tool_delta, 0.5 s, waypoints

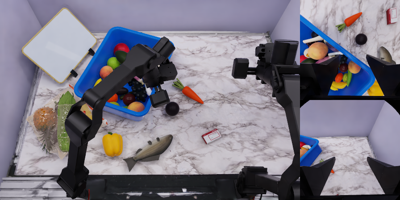R 358 667 517, 3 63 77, 100 0 -4, 86. L 28 781 492, 20 97 17, 28 11 -95, 66. Camera 948, 0 87 49, 100 0 0

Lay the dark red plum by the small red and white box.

R500500500500500500500 L394445527469484390501
